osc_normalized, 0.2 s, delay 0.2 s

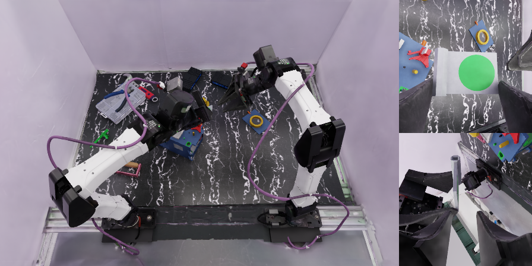R 321 -47 285, -4 85 -52, -21 -52 -83, 31. L 286 38 274, 76 -36 -54, 1 -83 56, 78. Camera -178 29 962, 50 1 -87, -1 -100 -1

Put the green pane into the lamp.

[0.002, -0.004, 0.002, -0.005, -0.007, 0.000, 0.28, -0.002, 0.002, 0.000, 0.000, 0.000, 0.000, 0.16]
